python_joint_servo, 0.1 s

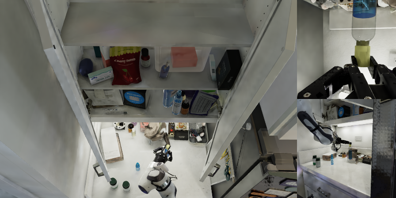R joints -15 -20 17 -145 -112 143 130, 574 -76 252, 79 -57 -22, 59 81 -1, 24. Camera -41 146 1744, 56 -8 -83, -13 -99 1
arm.servo_j([-0.267, -0.353, 0.293, -2.523, -1.954, 2.493, 2.267])
arm.gripper.move(0.024)

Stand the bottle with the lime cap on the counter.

arm.servo_j([-0.268, -0.217, 0.321, -2.554, -2.078, 2.378, 2.450])
arm.gripper.move(0.000)
